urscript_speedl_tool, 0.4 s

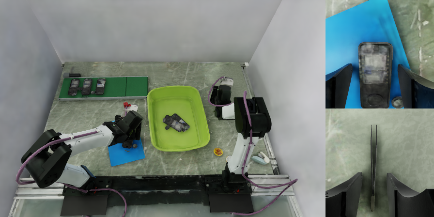R 329 923 660, 18 46 87, 98 0 -21, 35. L -140 902 429, 1 77 63, 99 5 -9, 67. Camera 942, 2 85 53, 100 -2 0

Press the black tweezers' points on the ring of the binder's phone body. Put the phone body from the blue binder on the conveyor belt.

speedl(in_tool([0.003, -0.002, 0.001, 0.01, 0.01, 0.00]), a=5) # right
rq_move(156) # right
speedl(in_tool([-0.002, 0.002, -0.001, 0.00, 0.00, 0.00]), a=5) # left
rq_move(58) # left
